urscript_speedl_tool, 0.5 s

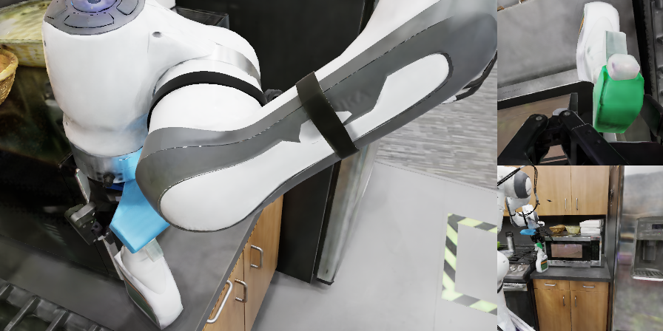R -170 448 342, -17 97 17, -67 2 -75, 65. Camera 694, 0 70 71, 100 0 0

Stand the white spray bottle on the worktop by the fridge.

speedl(in_tool([-0.003, 0.001, 0.004, -0.03, -0.04, 0.01]), a=5)
rq_move(247)
